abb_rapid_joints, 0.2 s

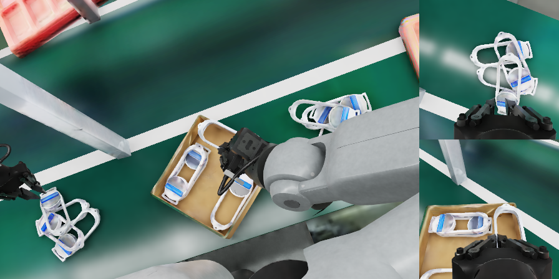R joints 54 15 -138 138 74 -7 26, 313 -147 96, 48 42 -77, 66 -75 0, 5. L joints 134 31 -78 -108 7 -24 66, 356 298 104, -16 3 -99, -34 94 8, 20. Camera 70 -241 865, 33 14 -93, -28 -93 -23
T_ROB_R: MoveAbsJ [54.3,14.7,-138.1,138.4,74.4,-6.7,26.3], vmax, fine, tool0;
T_ROB_R: g_MoveTo 4.9;
T_ROB_L: MoveAbsJ [133.9,31.4,-77.8,-107.7,7.4,-24.5,65.6], vmax, fine, tool0;
T_ROB_L: g_MoveTo 20.2;

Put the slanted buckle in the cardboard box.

T_ROB_R: MoveAbsJ [47.0,19.5,-134.9,136.2,74.3,-1.7,29.3], vmax, fine, tool0;
T_ROB_R: g_MoveTo 0.0;
T_ROB_L: MoveAbsJ [135.7,34.2,-76.4,-113.8,14.6,-14.6,66.4], vmax, fine, tool0;
T_ROB_L: g_MoveTo 20.1;
